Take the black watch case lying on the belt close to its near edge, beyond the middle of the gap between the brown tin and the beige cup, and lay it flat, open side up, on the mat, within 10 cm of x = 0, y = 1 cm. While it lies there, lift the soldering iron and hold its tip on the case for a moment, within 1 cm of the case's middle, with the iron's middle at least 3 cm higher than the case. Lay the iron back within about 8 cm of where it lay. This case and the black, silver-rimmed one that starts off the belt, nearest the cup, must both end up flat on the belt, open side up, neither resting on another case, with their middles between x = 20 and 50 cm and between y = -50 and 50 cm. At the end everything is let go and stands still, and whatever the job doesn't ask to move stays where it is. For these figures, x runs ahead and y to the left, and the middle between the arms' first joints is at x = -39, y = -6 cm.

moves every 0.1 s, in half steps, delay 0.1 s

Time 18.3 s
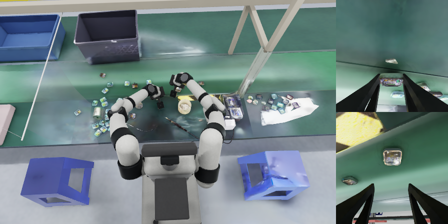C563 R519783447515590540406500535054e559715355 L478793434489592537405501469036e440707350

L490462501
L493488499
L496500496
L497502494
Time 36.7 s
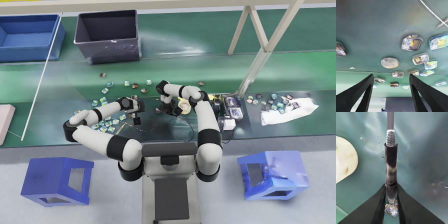C563 R502786390515598488438500422017e540685355 L450777396494593536401500486057e408680321

R522470483519496524490
R538470476520500528490 L514502503
R541480487524500530490 L531500508501500499500
R541496476524500530490 L552502512504498499500
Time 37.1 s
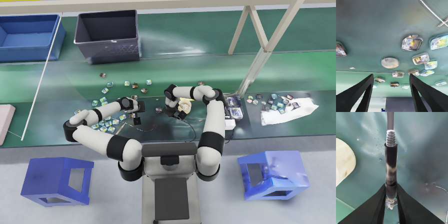C563 R506783386496600503440500420017e555678351 L451777397494593536401499486057e409681322

R536504466523496531490 L567502515
R535506470523496531490 L578500515503498497500
R532506479523498531490 L585504511503498497500
R521524481511498520490 L585500513
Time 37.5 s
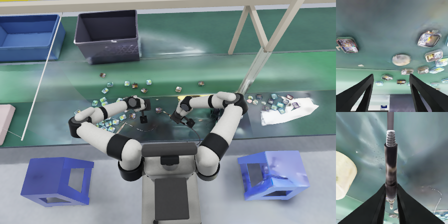C563 R513786381475595520442502418017e572676344 L462777401492591540401498484057e413684328

R514544480501498507490 L585502513503498497500
R500544486 L581506515503496497505
R497534497 L578512512503496497505
R496522504 L558526507
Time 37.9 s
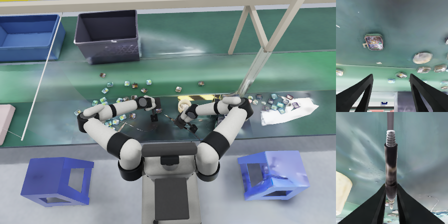C563 R515794376471594520443500418017e576680342 L477778404492590542402499482061e417689334

R494514503 L541536504
R496508504 L518536501
R499506504 L508528500
R497504506 L504518499
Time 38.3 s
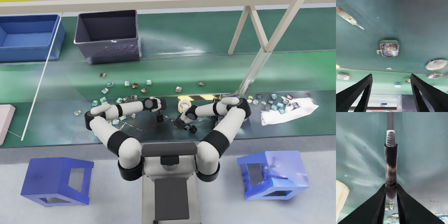C563 R515797377471594520443500418017e576682343 L482784405493590542402500482061e421694338

R496504504 L503514500
R496504504 L503512500
R497502503 L504512499
R499500504500498500535 L504512499
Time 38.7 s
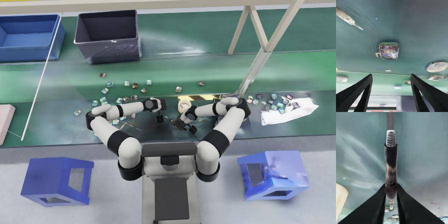C563 R514798377471594520443500418017e575683344 L481785405492590542402500481061e421695338

R499498504500498500535 L506510497
R499474504500498500527 L504508499
R499450501500498500507 L504504499
R508434497e522456472 L506504500
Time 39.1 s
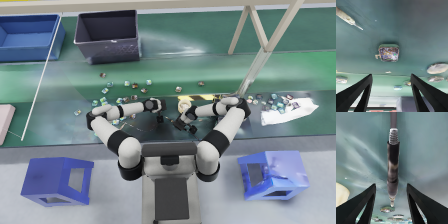C563 R515795378472594521443501418049e576681342 L481786405492590542402500481061e421696338

R515438490e525458469 L504504499
R517448491 L504504499
R513458493 L504502499
R510468490
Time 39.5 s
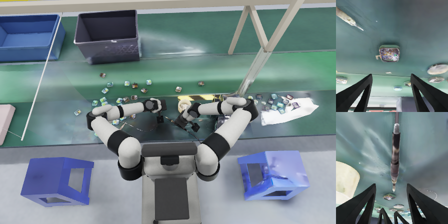C563 R518785377472593522443502418049e580674338 L482787405492590542402500481061e422696339

R510474487
R508478489
R506480489
R504484487
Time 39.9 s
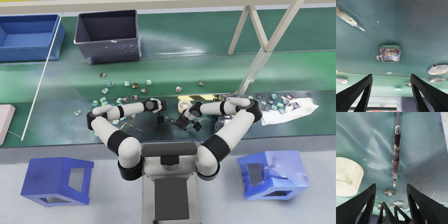C563 R520781376472593522443502418049e581671335 L482787405492590542402500481061e422696339

R503486489
R503486491
R503486491
R503486491
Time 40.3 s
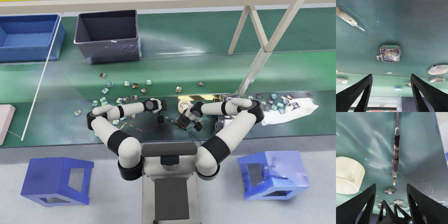C563 R521779375472593522443502418049e582670333 L482787405492590542402500481061e422696339

R501490490
R500494492
R497496492
R497496492
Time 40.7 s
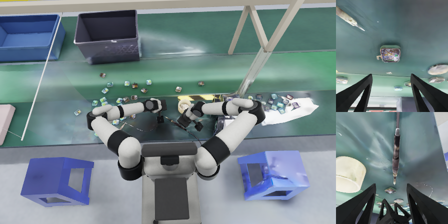C563 R521778375472593522443502418049e582669332 L482787405492590542402500481061e422696339

R497496492
R499496496
hold
hold
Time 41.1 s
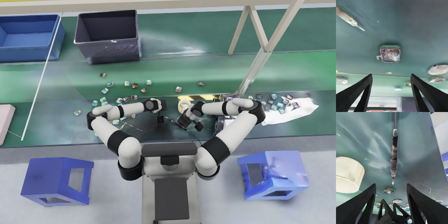C563 R521778374472594521443501418049e582669332 L482787405492590542402500481061e422697339

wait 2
L503518491492500500500
L507534482483498500500
L506542483486498500500
L506536491493500499500
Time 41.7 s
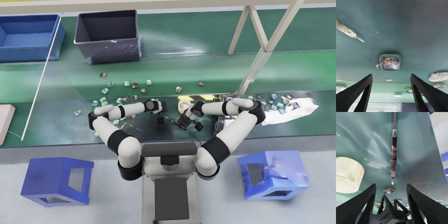C563 R521778374472594521443501418049e582668332 L483793402492593536402499481061e423699340

L500524500
L497516503
L501510501
L501508501
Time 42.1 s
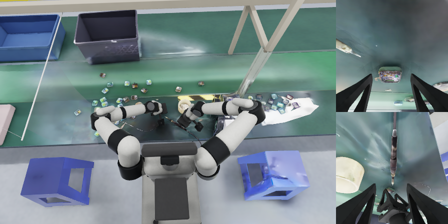C563 R521778374472594520443501418049e582668332 L483796402492593535402499480061e424701340

L500506500
L499506501
L499504501
L499504501
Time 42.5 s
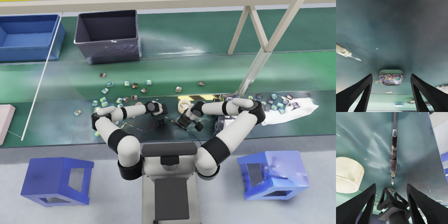C563 R521778374472594520443501418049e582668332 L483798402492593535402499481061e424702340

L500502503500500500465
L499502504501500501465
L499500501500500500478
L499498501500500500492
